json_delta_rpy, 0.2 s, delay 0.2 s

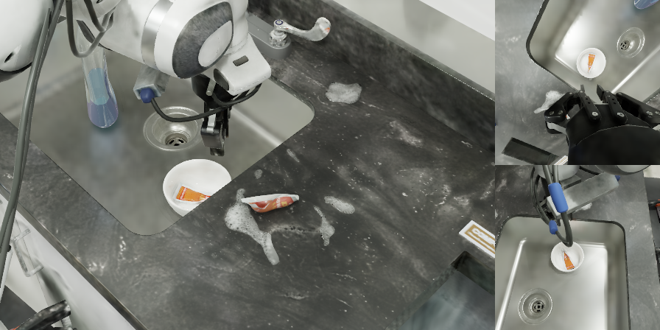R 522 74 49, 0 0 -100, 85 53 0, 36. Camera -74 -492 924, 50 43 -75, 65 -76 0

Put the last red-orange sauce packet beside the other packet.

{"arm": {"position": {"x": 1.4, "y": 10.5, "z": -22.0}, "rotation": {"roll": 0.1, "pitch": -0.2, "yaw": -0.1}, "grip": 0.40}}
